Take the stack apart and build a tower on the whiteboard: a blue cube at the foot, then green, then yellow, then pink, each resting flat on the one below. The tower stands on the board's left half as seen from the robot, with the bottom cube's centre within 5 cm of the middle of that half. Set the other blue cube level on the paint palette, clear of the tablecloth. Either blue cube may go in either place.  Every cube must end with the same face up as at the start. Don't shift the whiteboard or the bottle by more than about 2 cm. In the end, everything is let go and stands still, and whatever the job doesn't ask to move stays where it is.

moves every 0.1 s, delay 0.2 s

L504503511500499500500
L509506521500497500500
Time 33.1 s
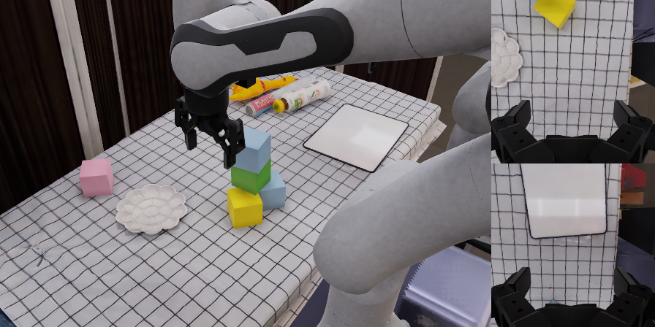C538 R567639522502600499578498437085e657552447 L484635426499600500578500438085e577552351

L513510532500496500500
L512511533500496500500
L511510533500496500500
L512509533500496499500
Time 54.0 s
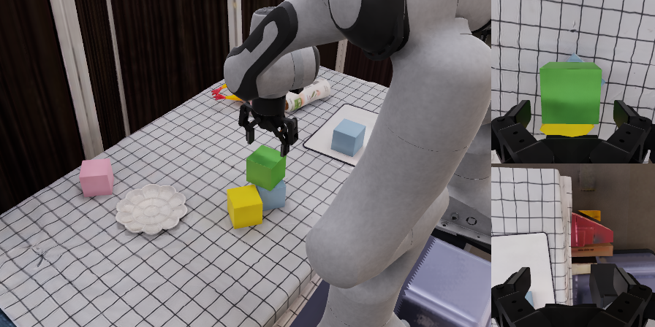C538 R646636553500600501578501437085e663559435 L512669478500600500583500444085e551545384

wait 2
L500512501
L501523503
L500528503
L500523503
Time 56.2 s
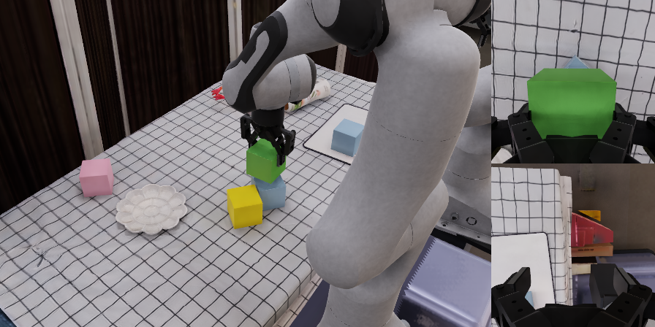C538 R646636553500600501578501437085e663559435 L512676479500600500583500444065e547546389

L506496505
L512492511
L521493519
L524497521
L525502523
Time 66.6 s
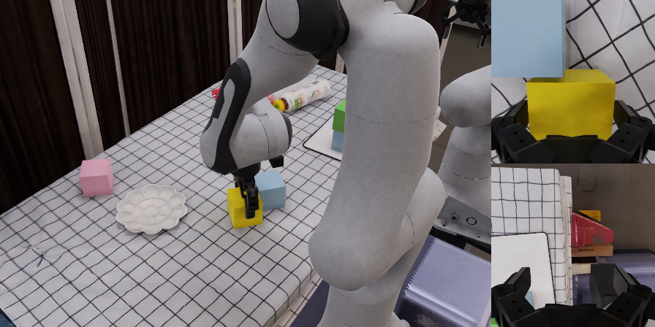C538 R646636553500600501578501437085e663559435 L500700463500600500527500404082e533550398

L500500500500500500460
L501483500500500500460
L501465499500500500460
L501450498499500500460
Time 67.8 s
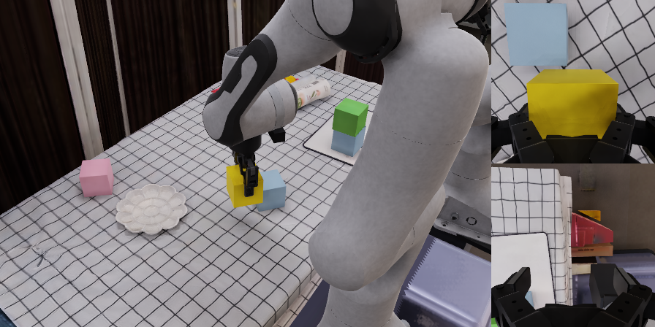C538 R646636553500600501578501437085e663559435 L500682463500600500527500404064e546545386

L506493505500497500490
L512487511500495500490
L520484519500494500490
L524486522500494500490
L524490523500494500490
L524490523499494500490
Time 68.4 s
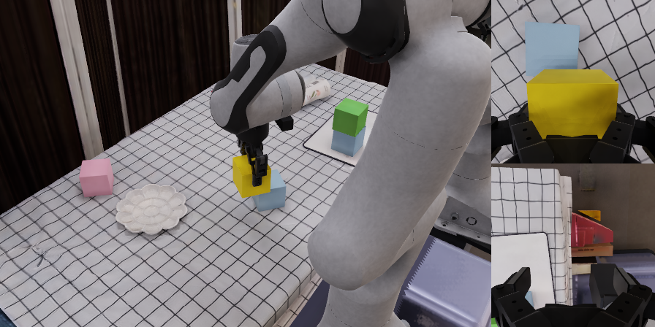C538 R646636553500600501578501437085e663559435 L506677469500600501535501406064e549545385

L523490523499494500490
L524490524499494500490
L523491524500494500490
L523491524500494500490
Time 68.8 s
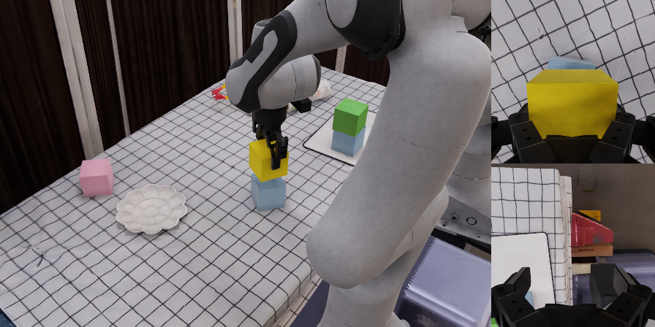C538 R646636553500600501578501437085e663559435 L516673479500600500543500410064e550545386

L523491524500494500490
L523491523499494500490
L523491524499494500490
L522492524499494500490
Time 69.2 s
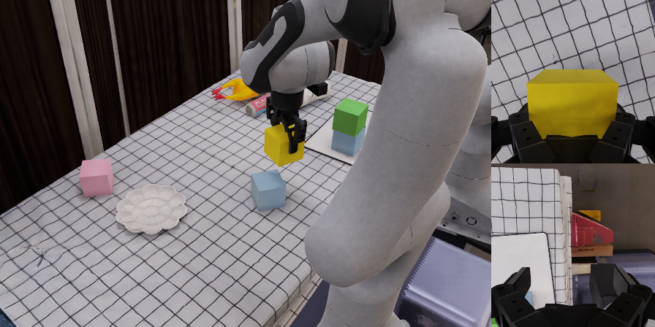C538 R646636553500600501578501437085e663559435 L526669488500600501550501414064e550545389

L523493524499494500490
L523493524499494500490
L524493525500494500490
L523494525500494501490
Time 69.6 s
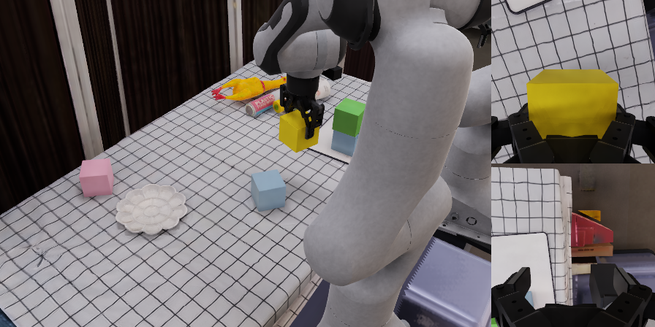C538 R646636553500600501578501437085e663559435 L536665498501600500558500418064e549546393

L523496524499494501490
L523496525499494500490
L524496526500494500490
L523496525500494501490
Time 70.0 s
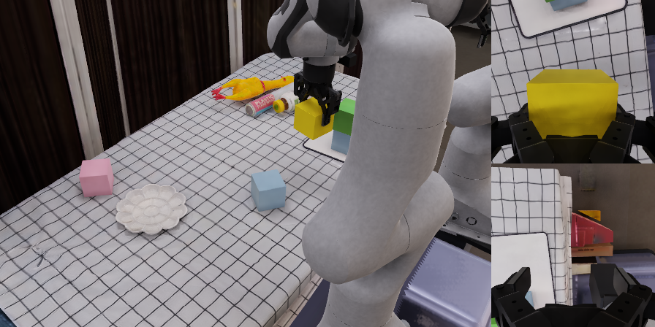C538 R646636553500600501578501437085e663559435 L546663508501600500565500424064e546548399

L524497524499494501490
L524497525499494500490
L522497526500494500490
L523497525500494501490
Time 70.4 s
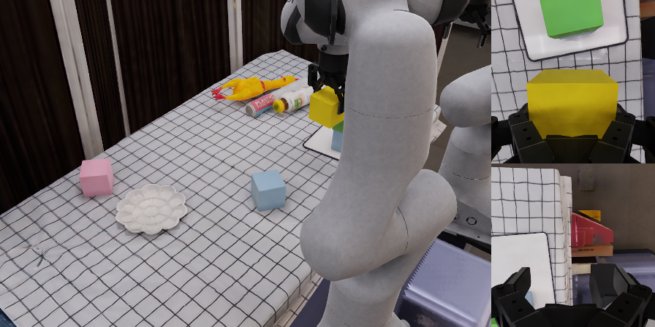C538 R646636553500600501578501437085e663559435 L556661517501600500571500429064e544551407

L524497525499494501490
L523498525499494501490
L512500517500496500490
L510502513500497500490
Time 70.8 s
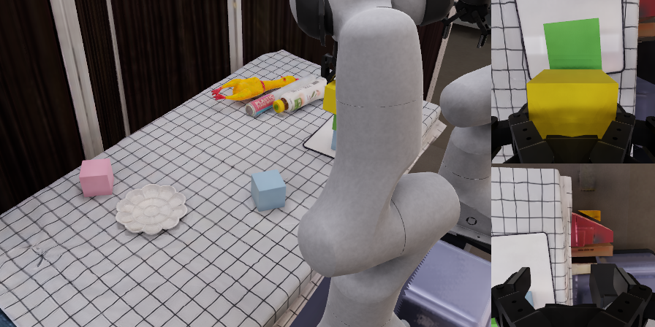C538 R646636553500600501578501437085e663559435 L566659527500600500577500436064e544555415

L510502512500496501490
L515502516500496501490
L512505513500496501490
L506506509500497500490
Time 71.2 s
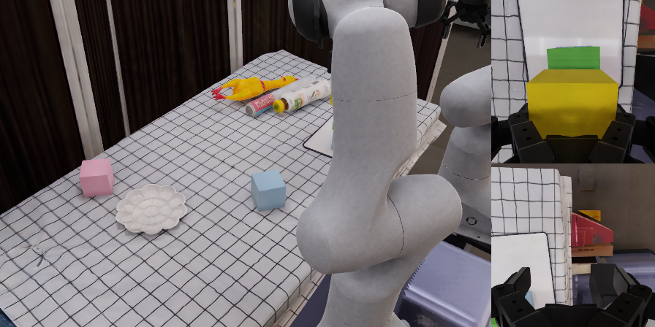C538 R646636553500600501578501437085e663559435 L571660532500600500580500439064e544559420

L503507507500497500490
L504505507
L503506505
L501508502
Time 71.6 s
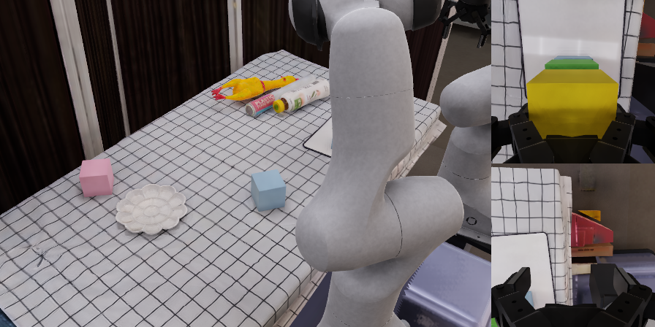C538 R646636553500600501578501437085e663559435 L573662535501600500582499442064e544561424

L499510501
L499509502
L499505502
L500502502
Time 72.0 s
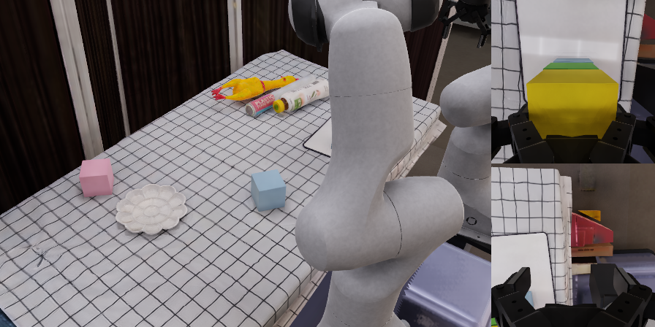C538 R646636553500600501578501437085e663559435 L573664535501600500582499442065e544562425

hold
hold
hold
hold
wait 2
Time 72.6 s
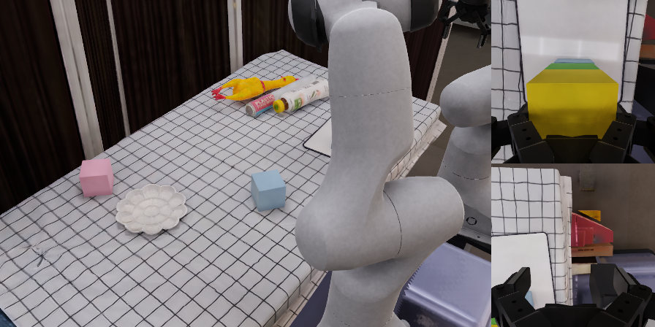C538 R646636553500600501578501437085e663559435 L573665535501600500582500443065e544563425

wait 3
L500500500500499500520
L500499500500499500520
L500499500500500500520
L500500499499500500514
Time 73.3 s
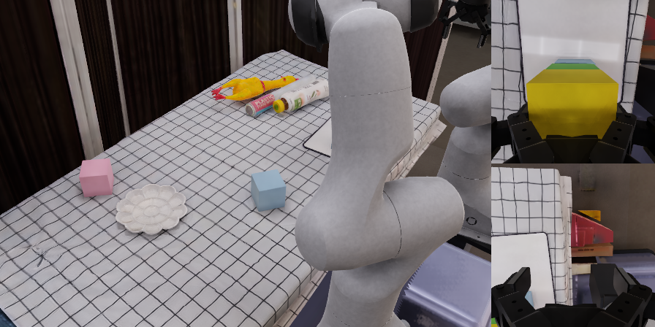C538 R646636553500600501578501437085e663559435 L573665535500600500582500443071e544563425

L500487499499500500505
L500474500
L498460497
L496457492
